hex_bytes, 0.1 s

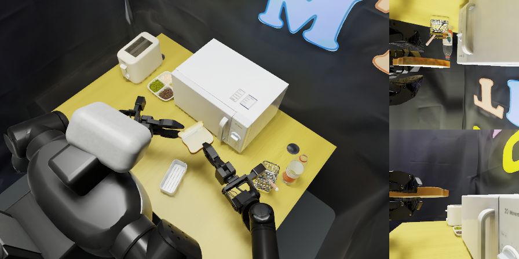R 28 942 485, -54 0 84, 0 100 0, 5. L -55 937 544, 99 0 -13, 0 -100 -1, 44. Camera 1194, -1 86 50, 100 1 0

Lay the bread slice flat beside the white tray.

800800800800800800FFF7FE8027E8800800800826
